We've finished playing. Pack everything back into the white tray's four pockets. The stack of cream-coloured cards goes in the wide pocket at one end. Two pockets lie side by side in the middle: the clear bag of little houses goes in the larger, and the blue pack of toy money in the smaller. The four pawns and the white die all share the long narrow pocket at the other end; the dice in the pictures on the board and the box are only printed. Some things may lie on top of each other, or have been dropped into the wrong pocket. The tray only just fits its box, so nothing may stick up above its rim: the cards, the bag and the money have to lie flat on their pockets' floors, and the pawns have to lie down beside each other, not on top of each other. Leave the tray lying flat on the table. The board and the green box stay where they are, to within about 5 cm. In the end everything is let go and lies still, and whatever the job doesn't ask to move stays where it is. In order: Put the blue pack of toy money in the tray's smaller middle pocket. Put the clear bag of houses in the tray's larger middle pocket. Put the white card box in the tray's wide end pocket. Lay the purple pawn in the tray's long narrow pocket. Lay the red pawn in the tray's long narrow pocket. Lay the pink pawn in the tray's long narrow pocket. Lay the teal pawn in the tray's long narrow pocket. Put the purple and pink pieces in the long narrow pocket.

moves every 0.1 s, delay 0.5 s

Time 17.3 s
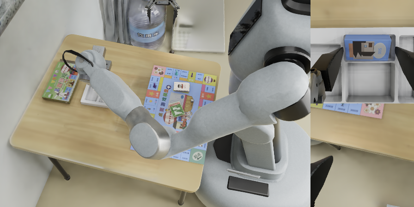C559 R506743491497587450400500505099e597666529 L450771433506594534598500482066e500697336

hold
hold
hold
hold
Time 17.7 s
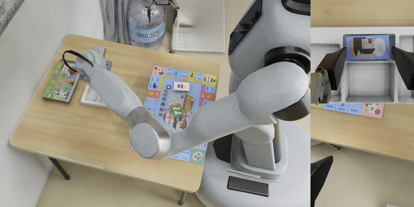C559 R506743491497587450400500505099e597666529 L450771433506594534598500482059e500697336

hold
L504487499500502500500
L507475497500503500500
L517475495500509501504
L528483493500514501500
L528491493499512501500
L528494493500512501506e496490483
L533497491500514500505e496489481
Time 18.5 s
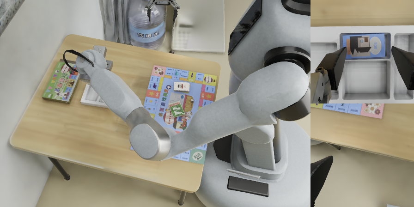C559 R506743491497587450400500505099e597666529 L451769432507594533598499481059e500696334

L526498491499512501500
L529497493500512500505
L533498491500514500505
L529499491500512500500e497489486
